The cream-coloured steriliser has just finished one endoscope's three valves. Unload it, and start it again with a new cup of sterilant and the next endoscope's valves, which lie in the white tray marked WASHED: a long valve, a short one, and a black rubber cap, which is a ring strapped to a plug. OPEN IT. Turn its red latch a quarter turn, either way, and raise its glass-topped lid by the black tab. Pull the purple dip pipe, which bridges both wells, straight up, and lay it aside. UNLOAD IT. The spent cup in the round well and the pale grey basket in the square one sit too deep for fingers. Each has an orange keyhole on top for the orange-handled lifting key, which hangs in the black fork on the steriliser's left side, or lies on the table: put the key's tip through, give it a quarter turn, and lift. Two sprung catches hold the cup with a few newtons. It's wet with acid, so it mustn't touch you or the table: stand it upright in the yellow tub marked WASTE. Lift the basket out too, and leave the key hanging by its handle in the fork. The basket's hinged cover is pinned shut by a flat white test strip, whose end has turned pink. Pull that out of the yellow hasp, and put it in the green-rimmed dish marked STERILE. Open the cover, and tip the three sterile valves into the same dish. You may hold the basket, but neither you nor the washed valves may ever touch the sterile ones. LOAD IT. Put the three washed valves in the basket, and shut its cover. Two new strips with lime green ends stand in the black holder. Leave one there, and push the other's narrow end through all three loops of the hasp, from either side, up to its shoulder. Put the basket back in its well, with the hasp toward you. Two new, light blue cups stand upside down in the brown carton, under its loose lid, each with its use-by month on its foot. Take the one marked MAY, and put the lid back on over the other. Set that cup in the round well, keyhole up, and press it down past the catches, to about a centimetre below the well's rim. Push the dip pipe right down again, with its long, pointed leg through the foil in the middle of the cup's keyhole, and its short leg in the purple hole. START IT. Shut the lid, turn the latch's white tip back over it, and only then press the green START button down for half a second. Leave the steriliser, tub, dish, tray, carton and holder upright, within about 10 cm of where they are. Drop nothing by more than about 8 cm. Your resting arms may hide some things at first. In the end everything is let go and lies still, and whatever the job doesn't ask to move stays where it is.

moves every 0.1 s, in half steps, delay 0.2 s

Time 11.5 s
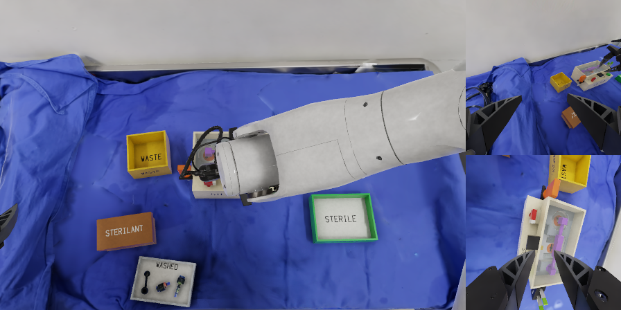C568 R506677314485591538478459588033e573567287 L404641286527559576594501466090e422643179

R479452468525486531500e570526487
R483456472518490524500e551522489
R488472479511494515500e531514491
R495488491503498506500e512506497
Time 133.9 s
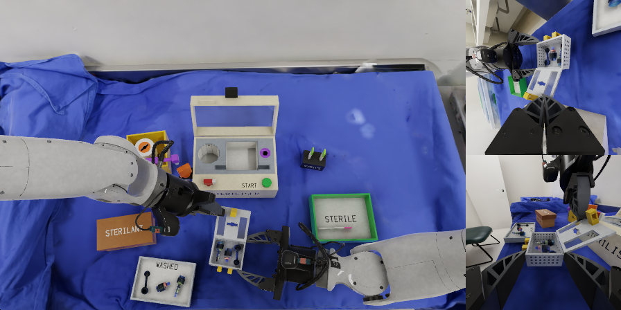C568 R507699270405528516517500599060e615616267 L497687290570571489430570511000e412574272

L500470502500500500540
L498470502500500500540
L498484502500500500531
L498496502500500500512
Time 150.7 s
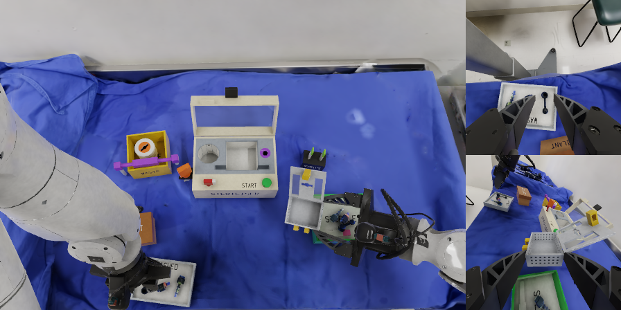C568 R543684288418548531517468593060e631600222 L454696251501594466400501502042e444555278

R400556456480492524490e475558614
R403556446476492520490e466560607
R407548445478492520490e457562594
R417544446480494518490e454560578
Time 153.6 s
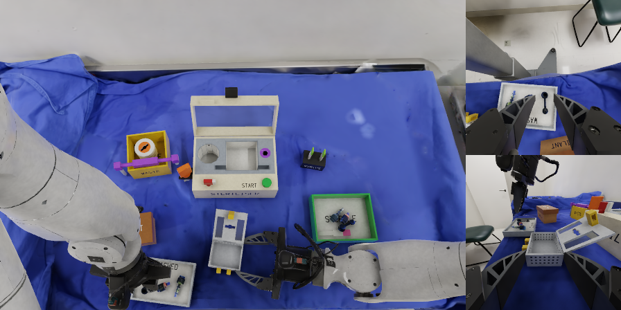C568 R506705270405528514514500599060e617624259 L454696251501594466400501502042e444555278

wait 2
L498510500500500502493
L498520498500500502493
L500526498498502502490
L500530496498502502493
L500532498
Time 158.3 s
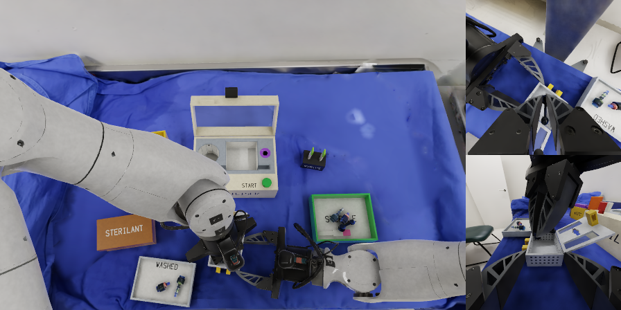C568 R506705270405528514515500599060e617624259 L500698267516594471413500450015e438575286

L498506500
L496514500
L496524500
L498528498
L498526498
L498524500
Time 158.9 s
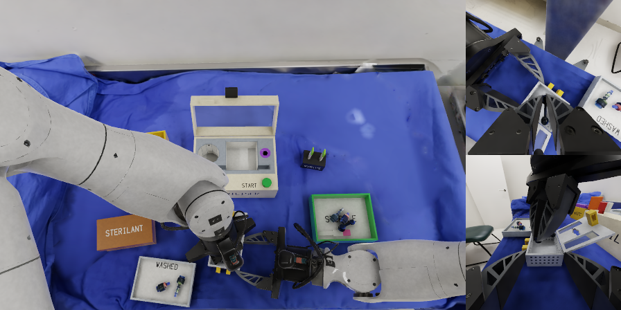C568 R506705270405528514515500599060e617624259 L500702267517594470413500450015e438578287

L498524500
L496516500
L496512500
L496510500
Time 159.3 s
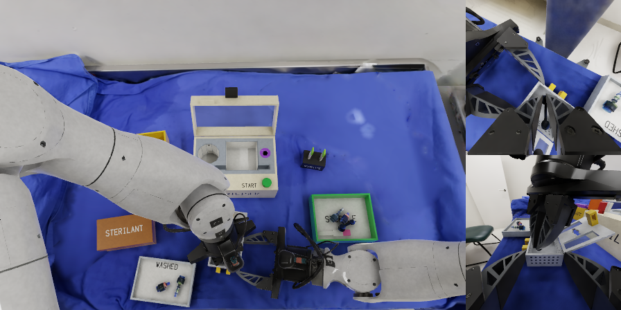C568 R506705270405528514515500599060e617624259 L501705267517594470413500450015e439580288

L496508500500500502514
L496504500500500502506
L496502500
hold
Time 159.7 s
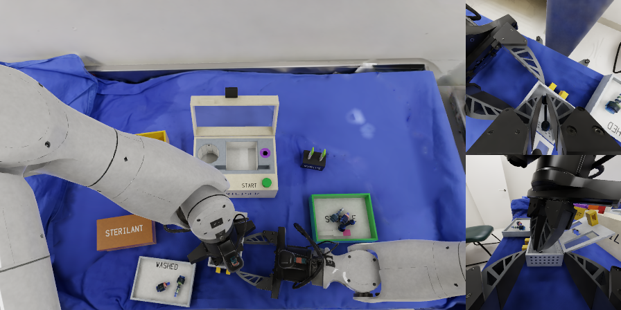C568 R506705270405528514515500599060e617624259 L500706267517594470413500450023e440581288

hold
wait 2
L500484500
L500468500
L504458502502500498522
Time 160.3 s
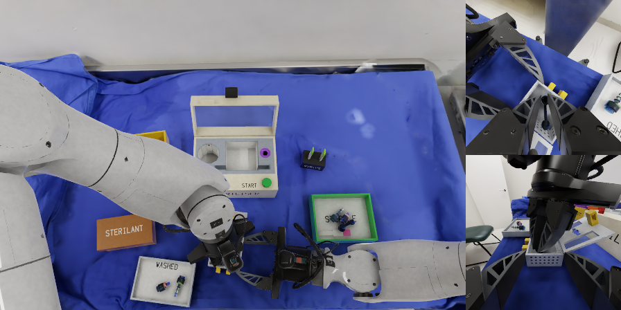C568 R506705270405528514515500599060e617624259 L500705266516594470413499450021e439580288

L504456504502500498522
L502472504500500498512
L504488504
hold
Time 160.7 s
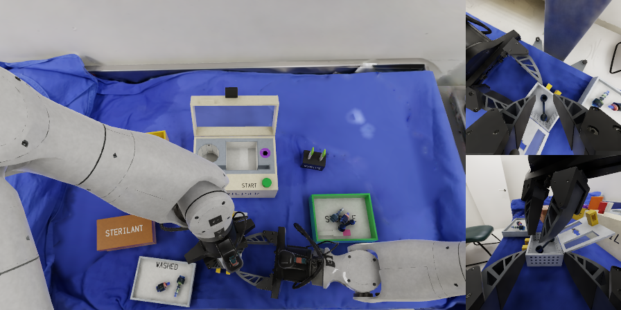C568 R506705270405528514515500599060e617624259 L500698267516594470413499450042e438575286

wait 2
L498498498502506498500e500496500
L487500491502520498500e502490498
L468500481504536496500e504484496
L448500473504550496500e505474492
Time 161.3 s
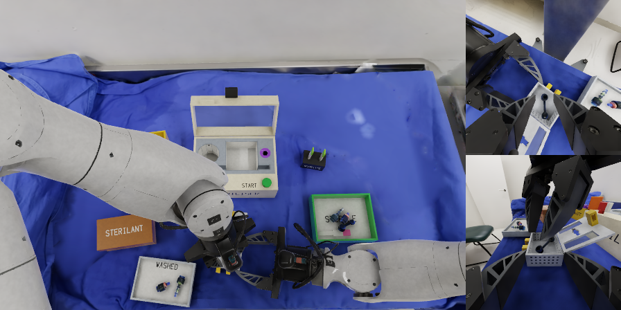C568 R506705270405528514515500599060e617624259 L499698266516594470410501456042e438574286

L435498468504560498500e507470491
L423496468502562502500e509470489
L419494468500560504500e507470489
L420492474497554506500e507472489
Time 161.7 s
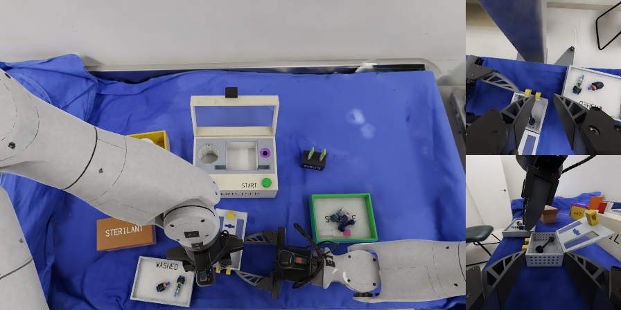C568 R506705270405528514515500599060e617624259 L486697260504595468400503496042e439569284

L434490478495544506500e505478490
L459494490498526504500e503486494
L482498496500510502500e502492496
L496500500
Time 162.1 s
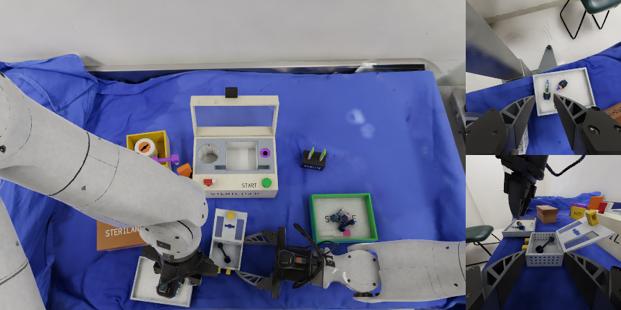C568 R506705270405528514515500599060e617624259 L473696255491594467404500527042e440565283

hold
hold
hold
L502510500500500500494
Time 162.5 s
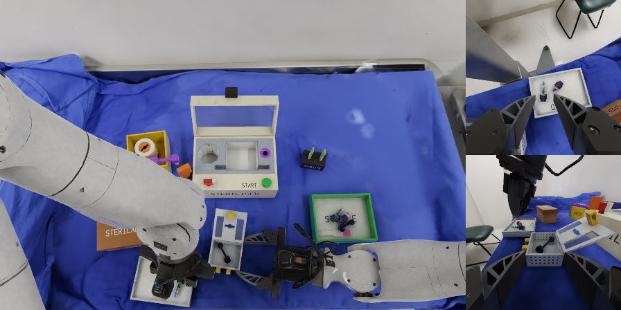C568 R506705270405528514515500599060e617624259 L473696255490594467404500528042e440565283

L502522500502500500494
L502528500500500500490
L500530498498500502493
L500532500
L500524498
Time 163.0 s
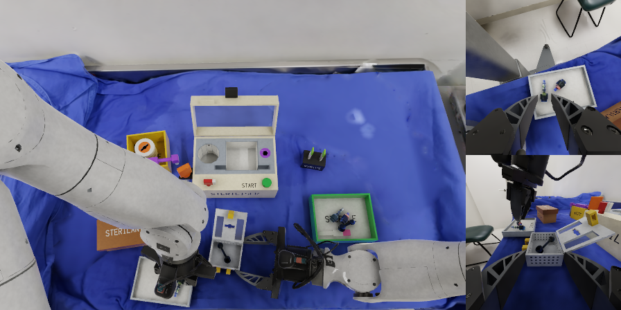C568 R506705270405528514515500599060e617624259 L473700256490594467404499528031e442568285

L500518496
L500518498
L500516498
L498512500
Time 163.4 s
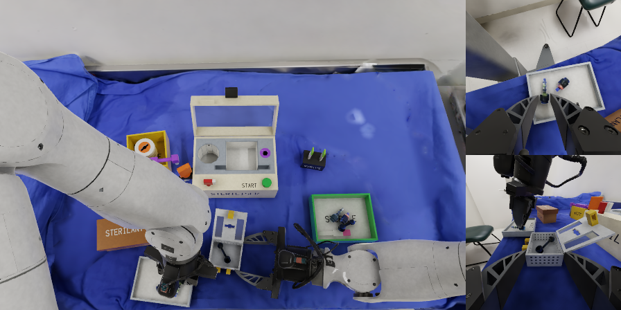C568 R506705270405528514515500599060e617624259 L474704256489594467404499528030e443572287

L498506500500500500470
L500504500500500500470
L500502498500500500484
L500502498500500500486
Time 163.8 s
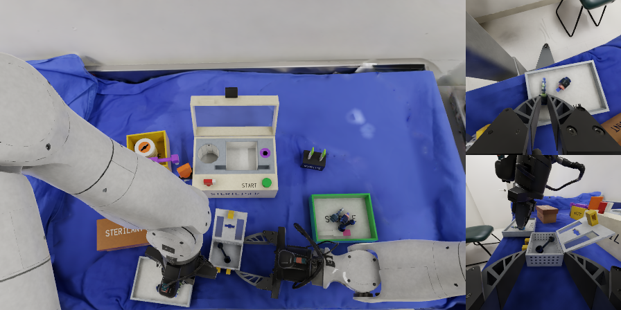C568 R506705270405528514515500599060e617624259 L473706256489594467404499528015e443573287

L500500498500500500486
L500500500500500500486
L500490500
L500482500
L502464500
L502452502
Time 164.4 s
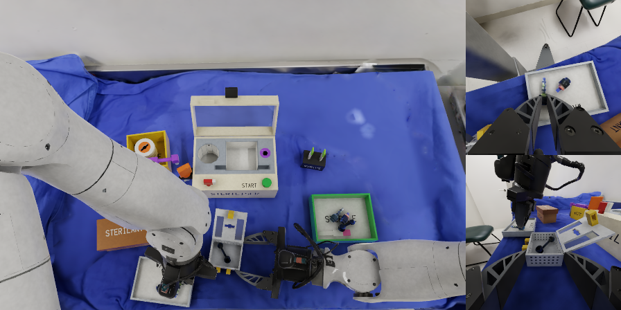C568 R506705270405528514515500599060e617624259 L473704255489594467404499528015e443572286

L509454509
L517460514
L513476511
L503492506
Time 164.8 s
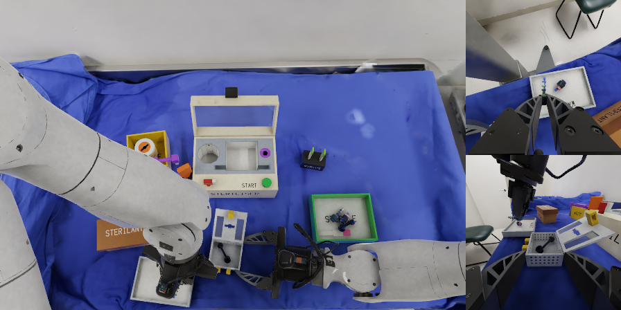C568 R506705270405528514515500599060e617624259 L475696256489594467404499528015e442566284

hold
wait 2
L513500509506498499490e508496499
L545502532516494498490e536488501
L585502552529490495490e570482503
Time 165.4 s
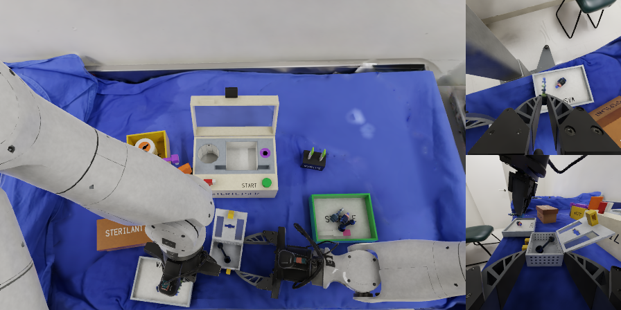C568 R506705270405528514515500599060e617624259 L476695258490594469404499527015e445563283

L608500565539488492490e591480499
L609496557539488492490e595480493
L592494541531490493490e585486490
L560496522518496496490e557492491
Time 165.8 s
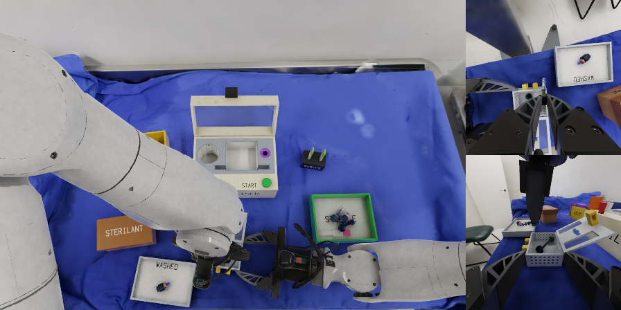C568 R506705270405528514515500599060e617624259 L495695269497600492401498516015e457561283

L525498508508500499490e524498496
L508500503
hold
hold
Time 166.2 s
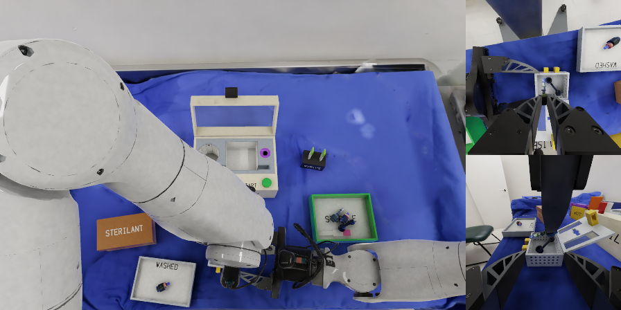C568 R506705270405528514515500599060e617624259 L503695272498600501401498514015e466560282

hold
L500510502
L498520502
L496528500
L496530500
L498528500
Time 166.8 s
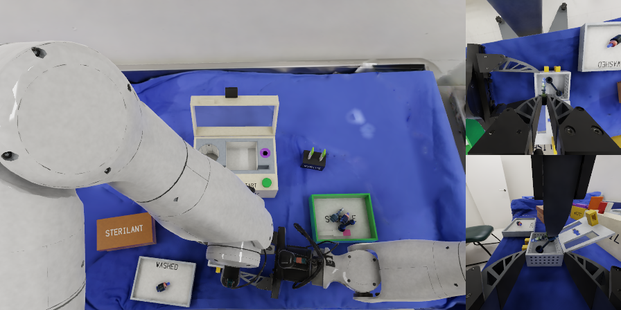C568 R506705270405528514515500599060e617624259 L503698273499600501401498514015e467562283

L498522500
L498518498
L498514498
L500512500
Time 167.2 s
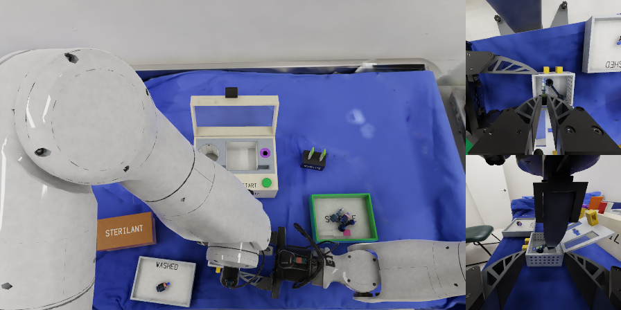C568 R506705270405528514515500599060e617624259 L502702272498600501401498514015e468565284

L500506502500500500514
L498504500500500500506
Le494506503
hold
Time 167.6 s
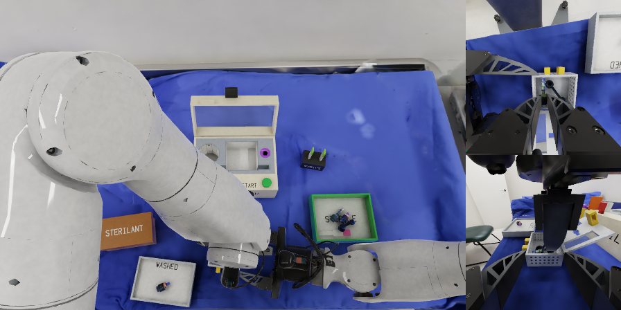C568 R506705270405528514515500599060e617624259 L502704273498600501401498514023e469567285

hold
hold
hold
L502492500
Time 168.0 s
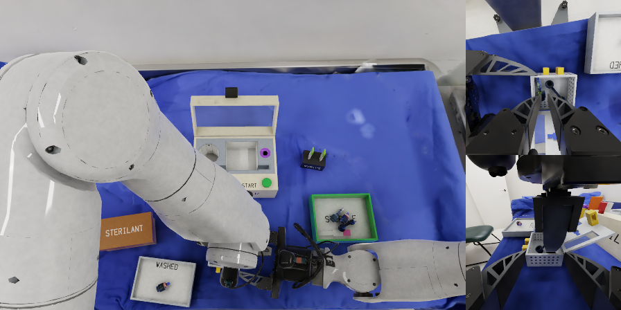C568 R506705270405528514515500599060e617624259 L502704272498600501401498514021e468567285

L502484500
L498474502
L498466502
L490462499500500500522
L484460494500500500522
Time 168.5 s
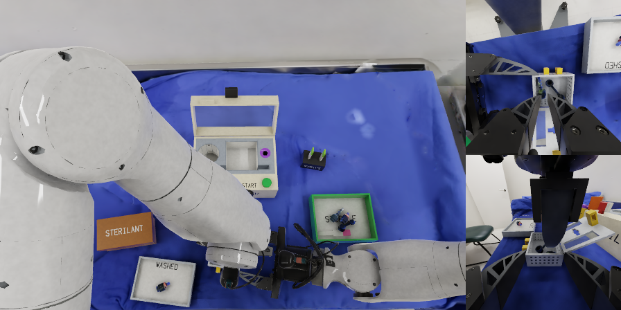C568 R506705270405528514515500599060e617624259 L502699272499600500401499514021e466564284

L488476497502498500512
L496492502
hold
hold
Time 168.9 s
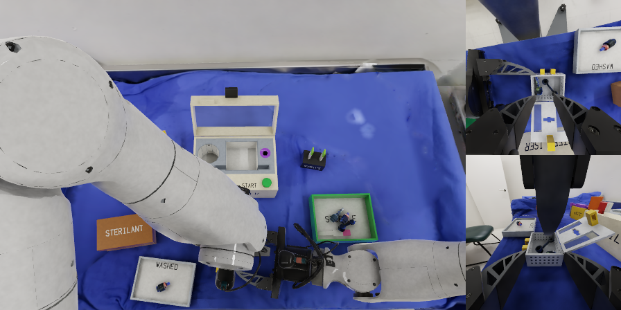C568 R506705270405528514515500599060e617624259 L500695271499600501401499514041e463559282

hold
L496500498498504502500e500500500
L488504483492516503500e500502502
L475510469485530505500e500506504
L456516456481542508500e499510506
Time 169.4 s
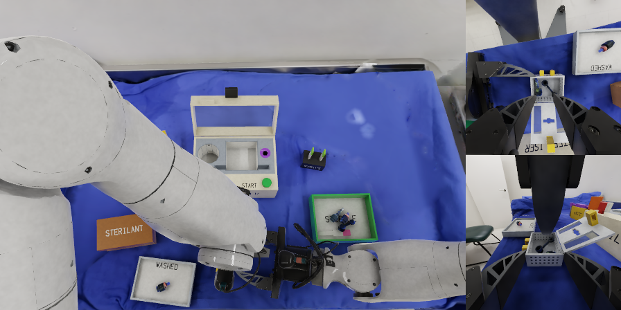C568 R506705270405528514515500599060e617624259 L500695270498600498402498519041e463560282

L439516446477552512500e499514508
L421512442472558515500e499516508
L406508449472558519500e499516508
L400502458474556522500e499516508
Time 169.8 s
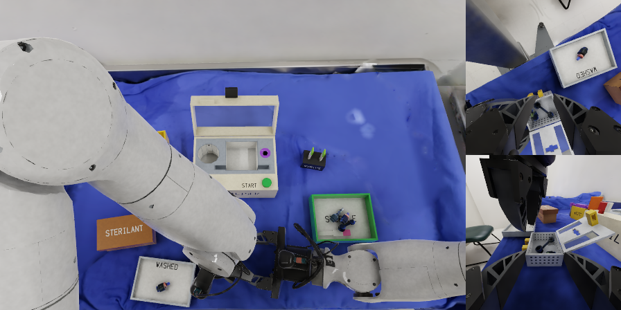C568 R506705270405528514515500599060e617624259 L488697259487598485416497555041e463561283

L400496470476554522500e499514508
L411492481480546520500e499514506
L431492491486534517500e499510506
L456496496491520511500e500508504
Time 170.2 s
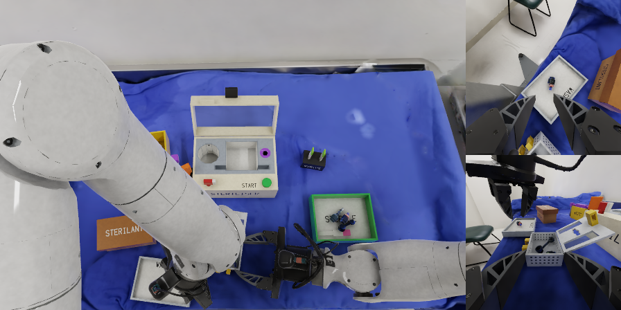C568 R506705270405528514515500599060e617624259 L468696253464591478444499583041e463564284

L480500498495508506500e500504502
L496500500
hold
hold
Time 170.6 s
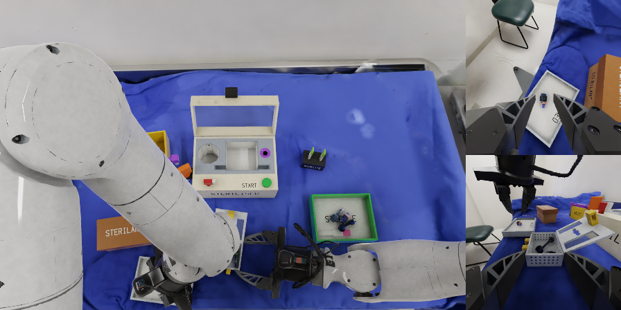C568 R506705270405528514515500599060e617624259 L462696252458588477452500588041e462565285

hold
L502510500505500492494
L502520500508500485494
L496524496505500486490
L499528494505498488493
L499530494505500490500
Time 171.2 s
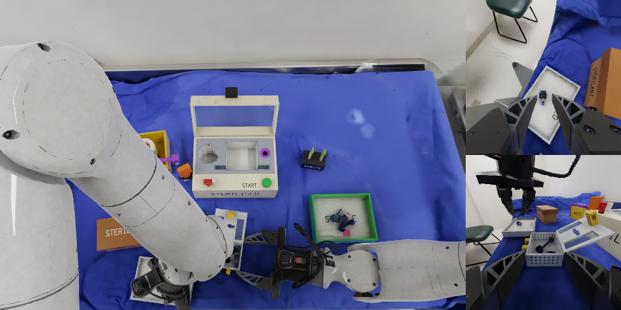C568 R506705270405528514515500599060e617624259 L463699253465592482452500588034e460566286

L497520494503500494500
L496516496
L496516498
L498514500
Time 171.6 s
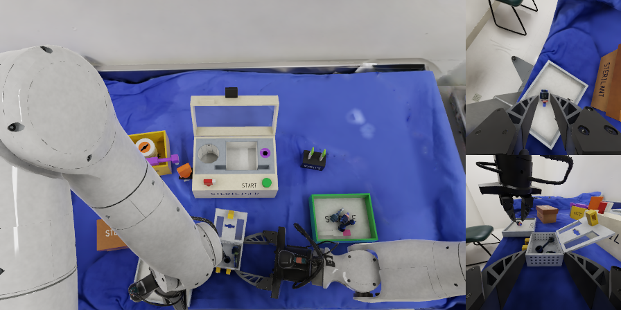C568 R506705270405528514515500599060e617624259 L463704252470594484452500588030e457570287

L498510500
L498506502500500500470
L498504502500500500470
L498502502500500500484
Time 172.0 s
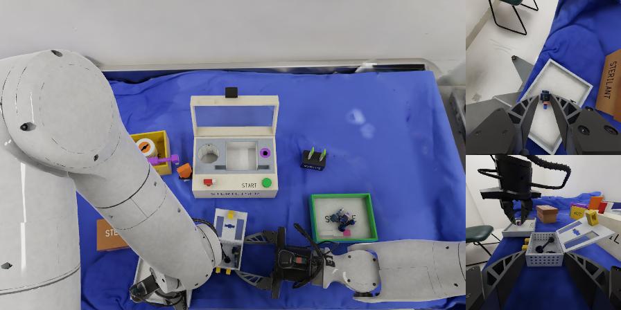C568 R506705270405528514515500599060e617624259 L463706252470594484452500588016e458572288

L498502502500500500486
L498502502500500500486
L498502500500500500486
L498492500
L498482502
L500466502
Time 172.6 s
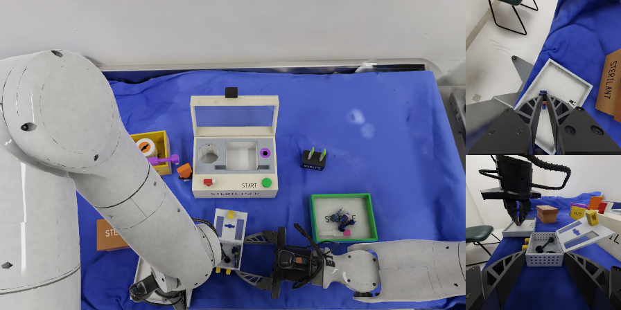C568 R506705270405528514515500599060e617624259 L463705252470594483452500588015e457570287

L502454502
L513448509
L523448516
L523460516
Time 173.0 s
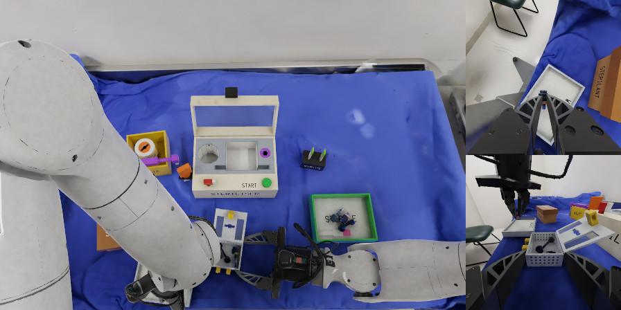C568 R506705270405528514515500599060e617624259 L464697252470594482452501588015e456564284

L517472512
L508486505
L502496502
hold
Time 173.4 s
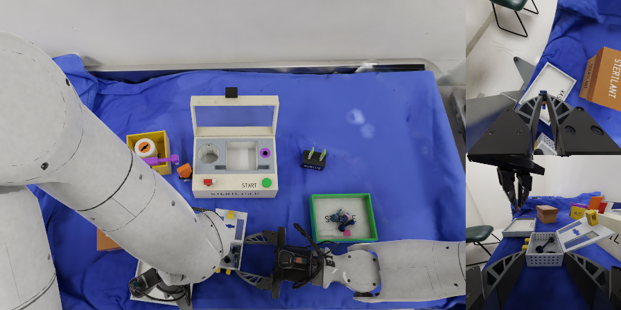C568 R506705270405528514515500599060e617624259 L467691255470594484452500588015e455558281

hold
L512502503502496498490e496506504
L543512516505482492490e483522512
L579522532509464487490e465546525
L598526542509446485490e451568531
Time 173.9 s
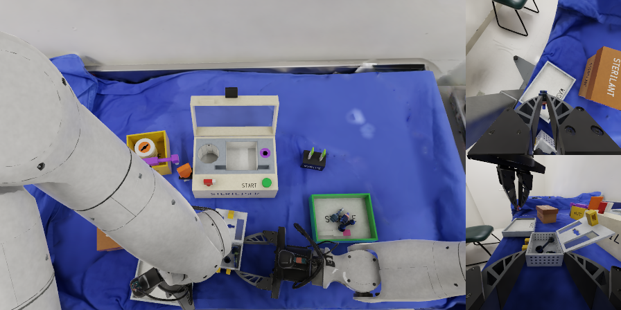C568 R506705270405528514515500599060e617624259 L470692256473595484447500585015e452560282

L600524542505432486490e443584531
L584520542499424494490e439592524
L559516532490424501490e442592517
L536512520485432505490e447584507
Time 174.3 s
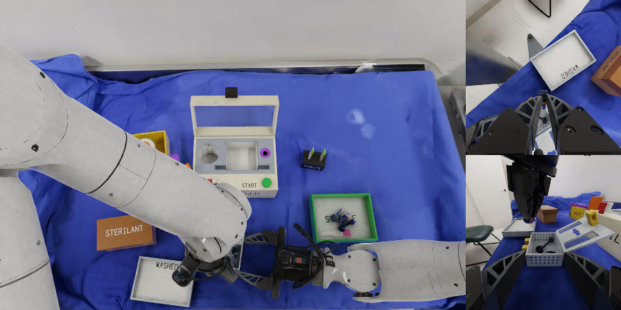C568 R506705270405528514515500599060e617624259 L489696265488597480415500552015e443573287

L519508508483446506490e458568502
L510504501487466505490e474544499
L504504500494486501490e488520499
hold
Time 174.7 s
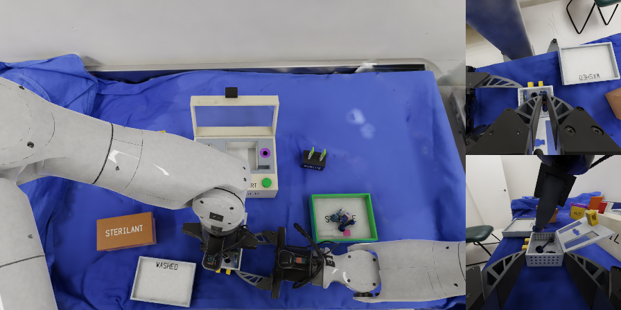C568 R506705270405528514515500599060e617624259 L494697268494594467401499516015e435586288

hold
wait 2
L498510500
L498520500
L496524500
